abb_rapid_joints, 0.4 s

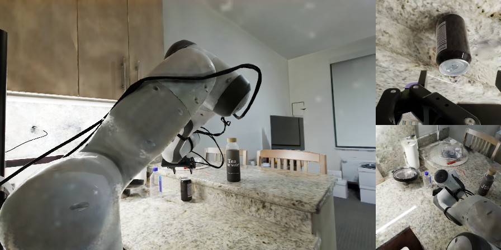R joints -30 44 69 -114 -84 148 57, 592 400 335, 49 30 -82, -53 85 -1, 88. Camera -89 -318 567, 71 70 3, 70 -71 -4
MoveAbsJ [-29.8,43.9,68.7,-113.6,-84.2,148.3,57.4], vmax, fine, tool0;
g_MoveTo 88.1;

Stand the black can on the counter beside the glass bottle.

MoveAbsJ [-25.9,47.2,64.9,-110.2,-86.7,148.6,58.2], vmax, fine, tool0;
g_MoveTo 88.0;
